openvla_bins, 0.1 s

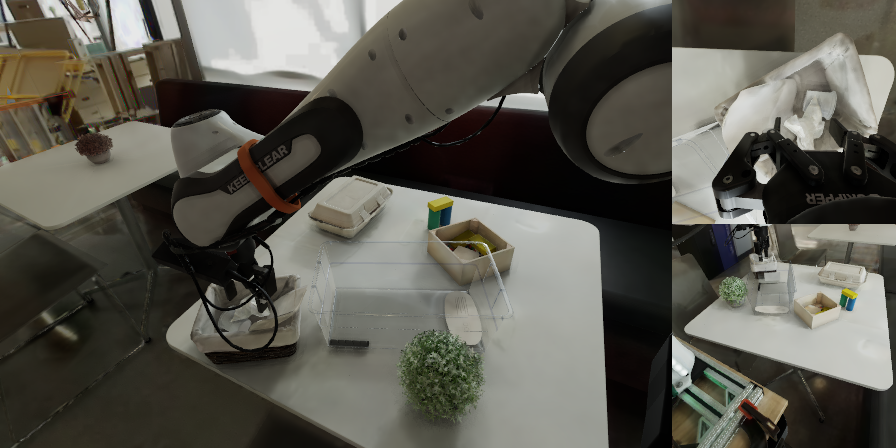R -163 143 682, 7 83 55, -88 -21 43, 70. Camera 573, -7 -83 -56

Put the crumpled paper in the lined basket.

126 118 122 128 128 128 205
